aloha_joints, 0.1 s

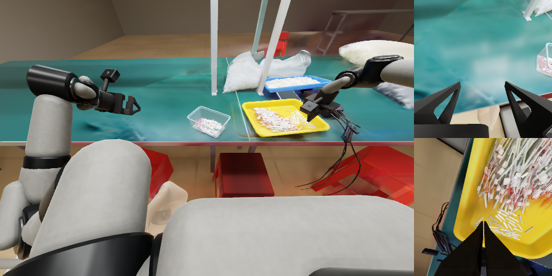R joints -69 60 -64 -67 -10 -32 -74, 514 -389 54, -1 -1 -100, 87 49 -1, 2. L joints -3 49 38 -132 36 87 -33, 520 381 133, 69 -15 -70, -21 -98 0, 89. Torso joints 438. Base. Camera 63 63 424, 69 0 -72, -1 -100 -2
[-0.051, 0.853, 0.670, -2.307, 0.637, 1.519, -0.584, 0.99, -1.208, 1.044, -1.115, -1.164, -0.172, -0.567, -1.297, 0.02, 0.438, 0.000, 0.000, 0.000]

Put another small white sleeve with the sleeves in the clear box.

[-0.051, 0.853, 0.670, -2.307, 0.637, 1.519, -0.584, 0.99, -1.304, 1.073, -1.153, -1.275, -0.095, -0.445, -1.347, 0.00, 0.438, 0.000, 0.000, -0.001]
